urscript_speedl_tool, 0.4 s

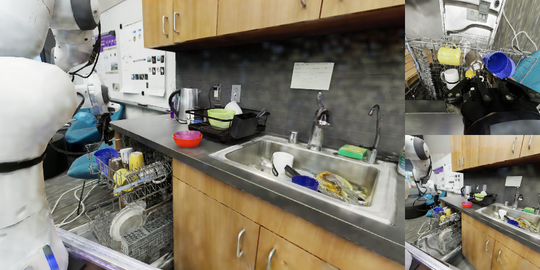R -477 326 966, 4 99 17, -81 -7 58, 30. Camera 296, 1 27 96, 100 -3 0

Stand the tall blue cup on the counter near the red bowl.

speedl(in_tool([0.026, 0.026, 0.015, -0.01, 0.00, 0.03]), a=5)
rq_move(169)
